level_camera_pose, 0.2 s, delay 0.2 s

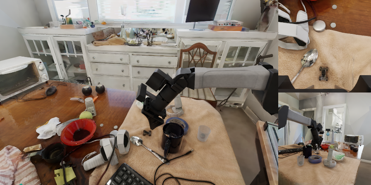R 60 421 439, -53 84 6, 10 -1 99, 43. Camera 489, 0 51 86, 100 0 0
R515605360447584506510499599043

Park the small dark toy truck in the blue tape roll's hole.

R512606359445583505509500600043
